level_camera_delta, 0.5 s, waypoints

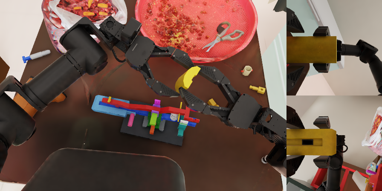R 112 505 299, -84 -23 49, -54 29 -79, 56. L 114 553 317, 84 23 -49, -54 29 -79, 73. Camera 819, 0 89 45, 100 0 0

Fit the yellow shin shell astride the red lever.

R500500500500500500488 L500500499500500500471
